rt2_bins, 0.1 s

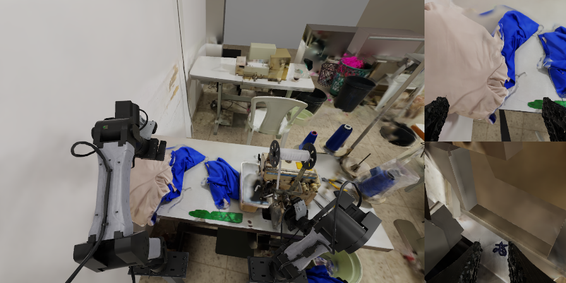R 239 -295 20, 79 44 -43, 49 -87 1, 29. L 276 265 324, 49 2 -87, -1 -100 -3, 94. Camera -127 30 817, 69 2 -72, 5 -100 2

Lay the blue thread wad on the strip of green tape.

0 129 128 127 128 128 129 178 128 128 128 128 128 128 0
